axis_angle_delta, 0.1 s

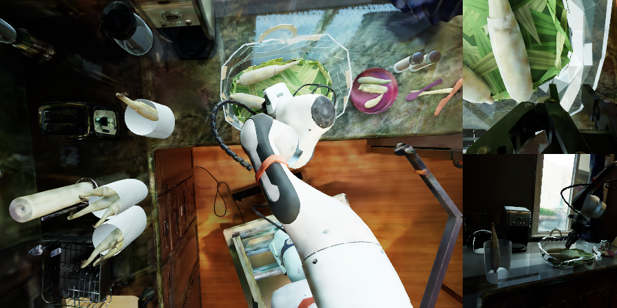R 566 -21 332, 20 31 -93, -78 63 3, 30. Camera 490 51 1066, -4 9 -100, -31 -95 -7

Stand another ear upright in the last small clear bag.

position: 2.4 -3.9 -1.7; rotation: 0.13 -0.48 0.87 3.4; gripper: 3.0
